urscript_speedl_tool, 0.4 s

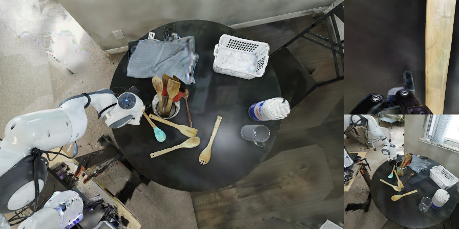R -179 990 99, 0 100 0, 80 0 60, 45. Camera 1005, 0 100 8, 100 0 0

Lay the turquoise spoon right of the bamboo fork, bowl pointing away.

speedl(in_tool([0.000, 0.001, 0.001, 0.00, 0.00, 0.00]), a=5)
rq_move(134)
